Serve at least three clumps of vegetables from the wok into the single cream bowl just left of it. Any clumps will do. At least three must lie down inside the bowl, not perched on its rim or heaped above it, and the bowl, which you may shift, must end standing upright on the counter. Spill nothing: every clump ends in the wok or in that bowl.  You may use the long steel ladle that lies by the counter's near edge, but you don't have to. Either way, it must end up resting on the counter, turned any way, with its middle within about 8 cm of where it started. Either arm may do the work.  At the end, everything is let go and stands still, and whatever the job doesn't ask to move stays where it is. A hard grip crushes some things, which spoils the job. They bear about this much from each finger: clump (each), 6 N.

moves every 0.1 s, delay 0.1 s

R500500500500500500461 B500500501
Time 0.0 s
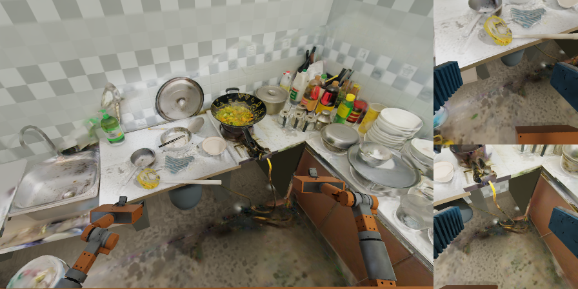C545 R593689385499565576600503500088e599655252 L403709364501570572600500498088e397657231 E500545

R501502498500500499461
R501502498500500499471
R501501499500500500483
R501501499499500500494
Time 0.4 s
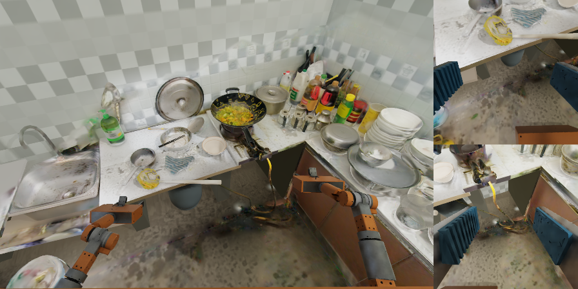C545 R593689386499565576600502499055e599655252 L403709364501570572600500498088e397657231 E500545

R501501498
hold
hold
hold
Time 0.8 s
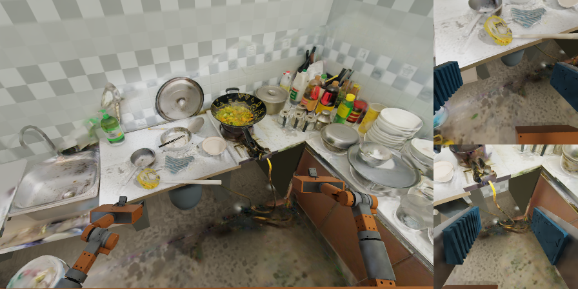C545 R593689385499565576600502499051e599655252 L403709364501570572600500498088e397657231 E500545

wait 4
R504500500e503499501
R515499498497503501500e507498504
R529497496494507501500e512496509
R542493493492511502500e517494512
R554488489491515502500e522492514
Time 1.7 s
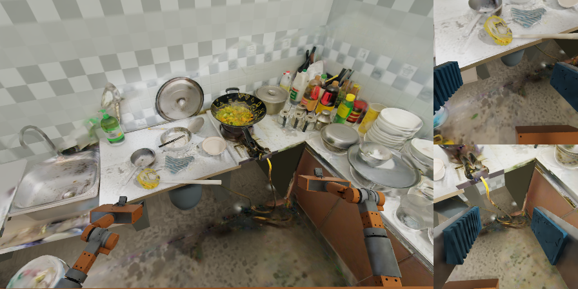C545 R601689383503571571600504492051e603654254 L403709364501570572600500498088e397657231 E500545

R564483485490519502500e526490517
R569478480489522503500e528488518
R570472474490524503500e529486518
R567469468491526503500e529485516
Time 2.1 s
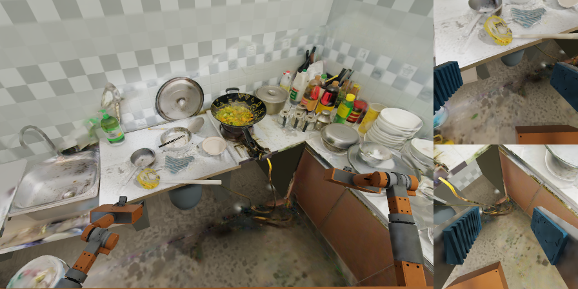C545 R628683375518582554592505462051e614649261 L403709364501570572600500498088e397657231 E500545

R565465465492528503500e530483516
R558464463493528503500e528482515
R550464462495527503500e525483513
R540467464496525503500e522484510
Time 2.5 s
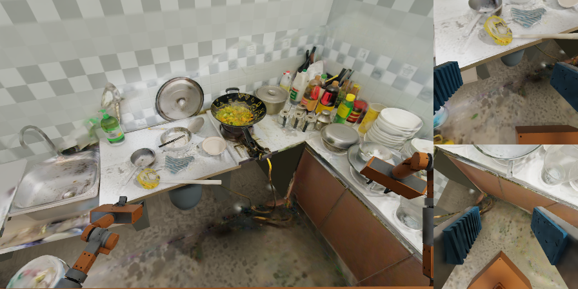C545 R654669358532589532568502427051e625643267 L403709364501570572600500498088e397657231 E500545

R530472469497521503500e518486508
R520479478499515502500e513490505
R511487487499509501500e508494503
R504496496e503498501
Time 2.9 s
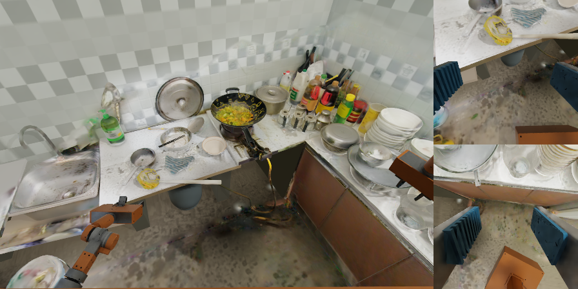C545 R666659347536592519546501411051e632638270 L403709364501570572600500498088e397657231 E500545

hold
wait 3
B505499505
B510498509
B514496513
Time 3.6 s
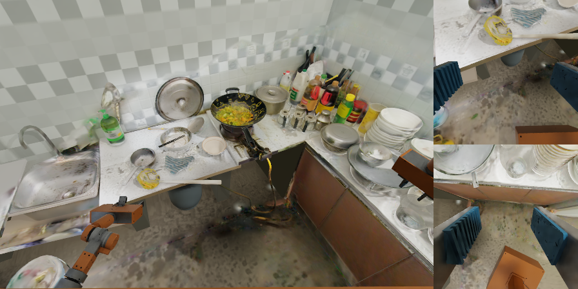C545 R666658347536592518544500410051e633637272 L403709364501570572600500498088e397657232 E500545

B517495515
B518495516
B518495517
B518495517
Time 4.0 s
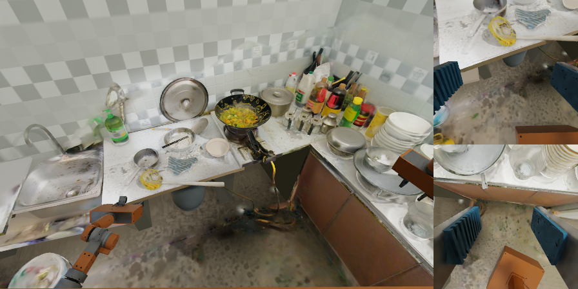C544 R667657354536592518545500411051e634636278 L404707369501570572600500499088e399656237 E500545

B518495517
B518495517
B518495516
B518495516
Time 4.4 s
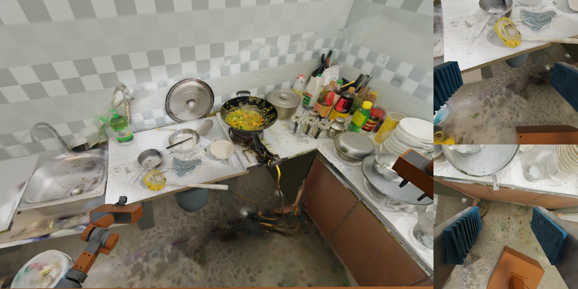C545 R671655352536592519545500411051e638634276 L408706366500570572600500500088e403655234 E500545

B518495516
B518495516
B518495517
B518495517
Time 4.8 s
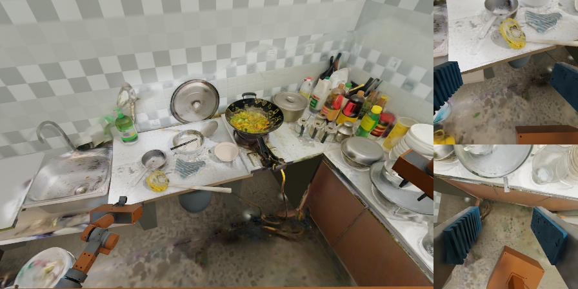C544 R672653355536592518545500411051e640632279 L409703370501570572600500499088e404652237 E500545

B518495517
B518495517
B517496517
B517496516
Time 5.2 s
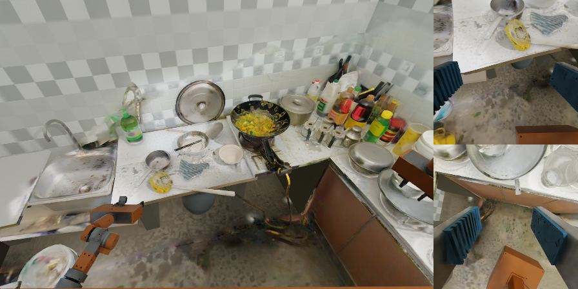C544 R668654351536592518544500410051e635633276 L406705370501570572600500498088e398654238 E500545

B517495516
B518495516
B518495517
B518495517
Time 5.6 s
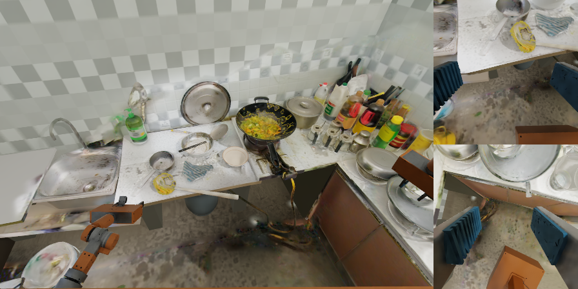C544 R669653350536592518544500410051e636632275 L406704368501570572600500498088e400653236 E500545

B518495517
B518495517
B518495516
B518495516
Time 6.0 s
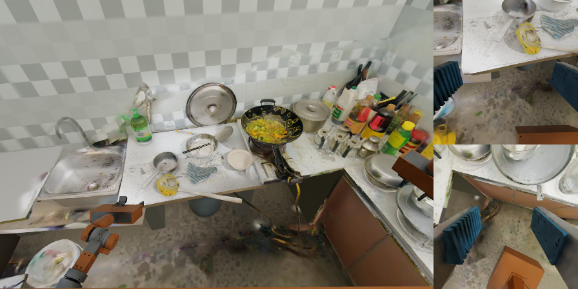C543 R667655353536592518545500410051e634634277 L404706369501570572600500499088e398655237 E500545

B518495516
B517495517
B517495517
B517495517
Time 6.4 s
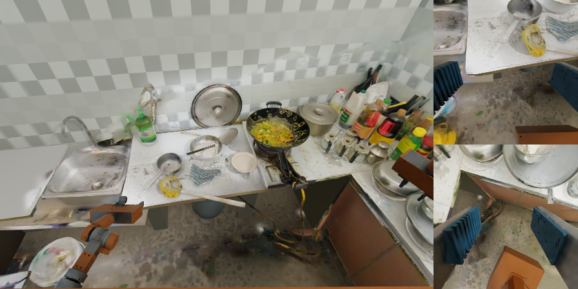C545 R668656349536592518545500411051e635635274 L406707365501570572600500499088e400656233 E500545

B518495517
B518495516
B518495516
B518495516
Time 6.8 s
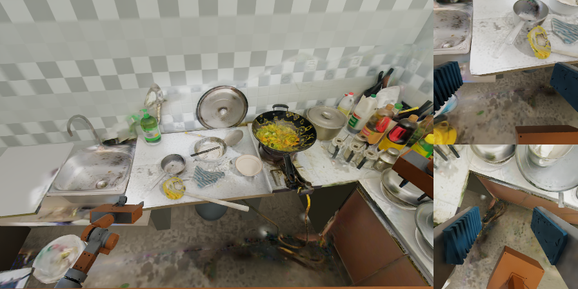C544 R669654352536592518544500410051e635633276 L406704369501570572600500498088e399653236 E500545

B518495516
B518495517
B518495517
B518495517
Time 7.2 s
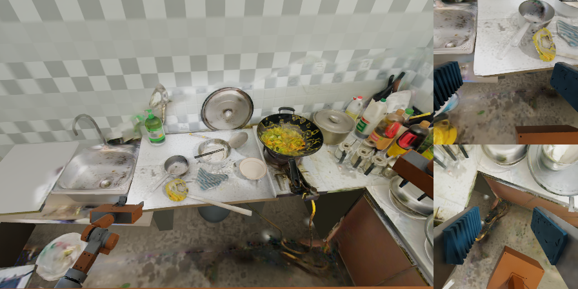C545 R671657349536592518544500410051e638636274 L408707366501570572600500498088e402656234 E500545

B517496517
B517496517
B517496516
B518496516
